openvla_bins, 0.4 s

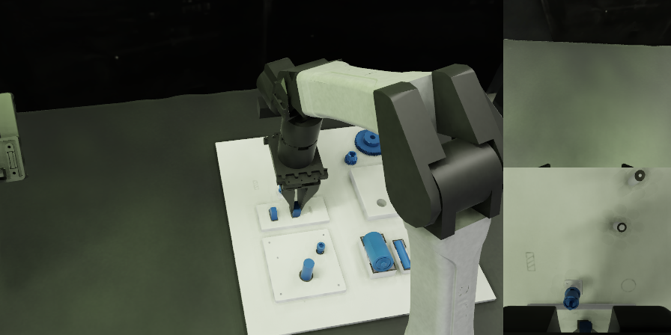R 73 65 823, -3 55 83, 99 -12 12, 10. L -331 10 625, -16 -8 98, 98 -15 15, 73. Camera 714, 2 -63 -78

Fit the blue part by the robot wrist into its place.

127 125 126 131 127 130 138 128 128 128 128 128 128 252
